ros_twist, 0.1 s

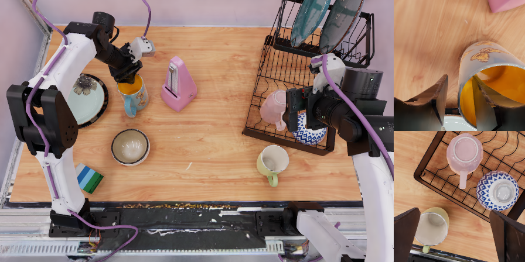R 260 -292 237, 67 16 -73, 25 -97 2, 85. L 460 192 94, 19 -46 -87, -94 -35 -2, 30. Camera -28 -12 819, 37 -2 -93, -1 -100 2

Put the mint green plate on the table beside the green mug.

right_twist: {linear: {x: 0.000, y: 0.000, z: 0.000}, angular: {x: 0.00, y: 0.00, z: 0.00}}
right_gripper: {position: 0.086}
left_twist: {linear: {x: -0.008, y: 0.001, z: 0.071}, angular: {x: 0.00, y: 0.00, z: 0.00}}
left_gripper: {position: 0.030}
